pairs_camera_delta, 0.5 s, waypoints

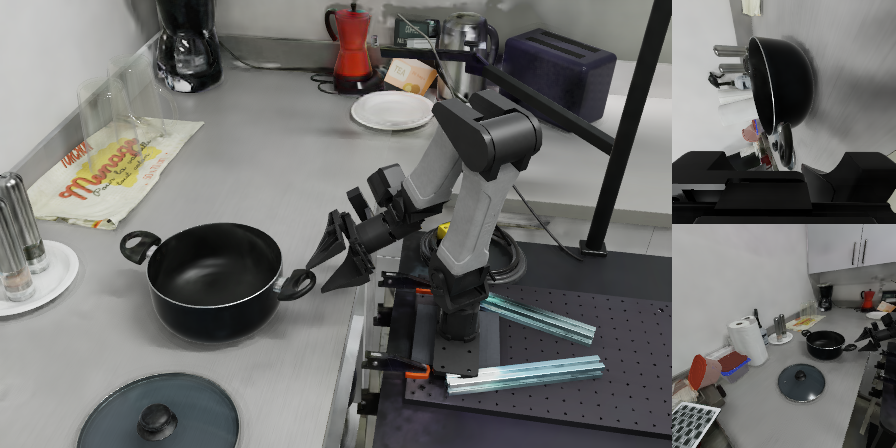R -28 91 1183, -89 44 14, 44 73 53, 54. Camera 884, 0 -81 -58

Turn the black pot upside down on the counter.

position x=-52 y=+18 z=+15 rotation rx=-6.3 ry=-5.2 rz=+8.0 grip=-5
